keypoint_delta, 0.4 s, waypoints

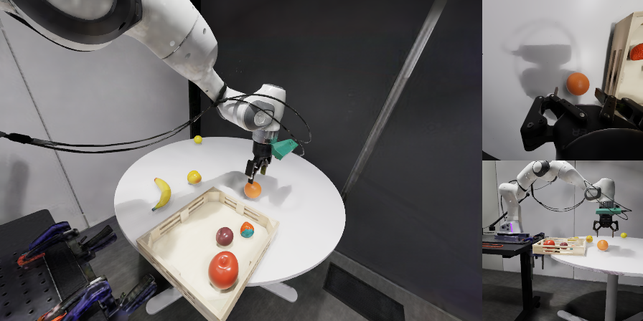R 106 389 584, 0 100 1, -61 1 -79, 84. Camera 476, 5 47 88, 99 -11 0

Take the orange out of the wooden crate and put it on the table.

R493465493497501494501500502
